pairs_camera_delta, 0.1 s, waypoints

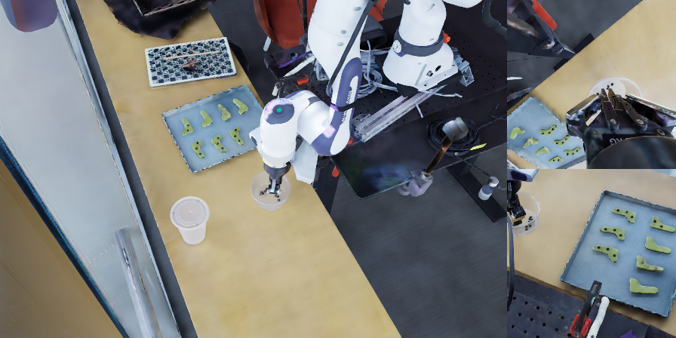R 64 54 1437, 2 56 83, -20 82 -54, 12. Camera 1241, 0 -58 -82

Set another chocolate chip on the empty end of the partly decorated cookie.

position x=-7 y=+13 z=+8 rotation rx=-0.5 ry=-0.1 rz=+0.7 grip=-1
